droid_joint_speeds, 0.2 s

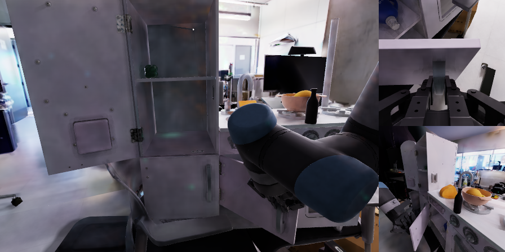R joints -173 -50 123 -174 -122 69, 521 68 -159, 23 -50 -83, -91 -42 0, 13. Camera 198 399 152, 92 -30 -24, -32 -95 -4

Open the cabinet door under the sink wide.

[0.28, -0.03, -0.28, 0.88, -0.11, 1.03, 1.00]
